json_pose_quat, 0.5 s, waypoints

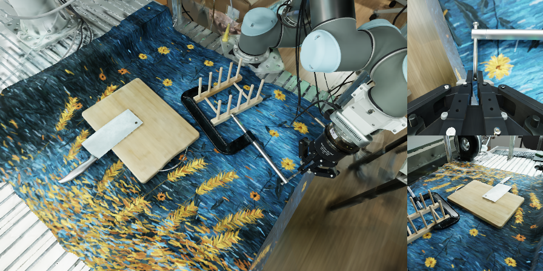R 348 398 27, 16 -6 -99, -34 -94 0, 9. Camera 737 296 655, -41 -28 -87, -61 79 3
{"arm": {"position": [0.348, 0.398, 0.027], "rotation": [0.017, 0.982, -0.170, 0.084], "gripper": 0.009}}

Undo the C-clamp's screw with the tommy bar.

{"arm": {"position": [0.369, 0.390, 0.069], "rotation": [-0.015, 0.982, -0.170, -0.078], "gripper": 0.000}}
